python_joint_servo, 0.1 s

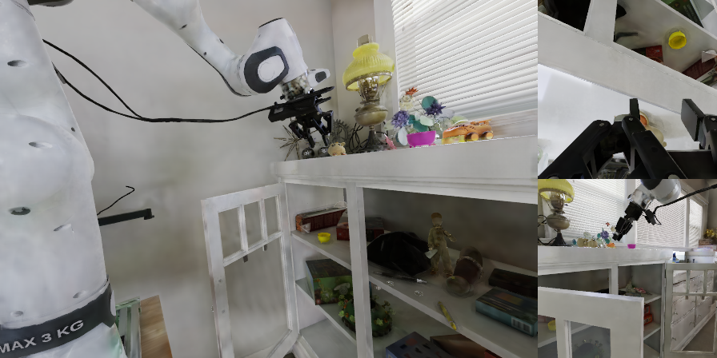R joints 4 -12 3 -132 20 156 -31, 614 77 46, 56 19 -80, -36 93 -3, 44. Camera 108 -422 -7, 52 85 -7, 85 -53 -9
arm.servo_j([0.064, -0.201, 0.046, -2.310, 0.354, 2.729, -0.536])
arm.gripper.move(0.044)

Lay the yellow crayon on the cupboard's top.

arm.servo_j([0.053, -0.217, 0.025, -2.365, 0.361, 2.723, -0.555])
